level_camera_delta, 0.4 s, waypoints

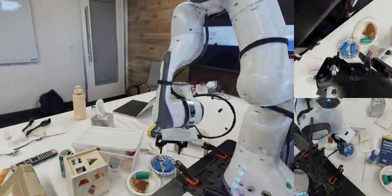R 121 509 699, -3 99 10, -100 -3 -3, 78. Camera 632, 1 33 94, 100 -3 0

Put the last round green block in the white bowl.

R393524447510500504505
